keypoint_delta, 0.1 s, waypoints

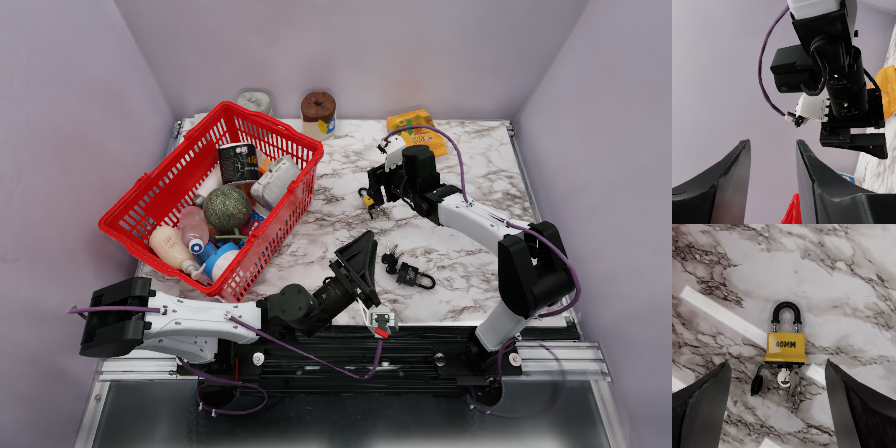R 124 801 571, -47 54 70, 83 0 56, 66. L 73 616 302, 78 -22 59, 29 96 -4, 31. Camera 932, 1 87 49, 100 -1 0

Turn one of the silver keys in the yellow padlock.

done
